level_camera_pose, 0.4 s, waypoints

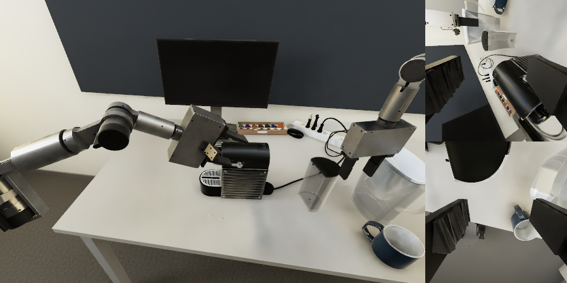R 425 422 428, 0 100 0, 99 0 15, 72. L 59 346 430, 84 49 22, -48 87 -12, 72. Base. Head 0 36. Camera 654, 0 59 81, 100 0 0
R606606357500600500599500515072 L515586357584549522452587488072 B500500500 E500500

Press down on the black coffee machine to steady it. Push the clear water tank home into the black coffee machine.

B520505504
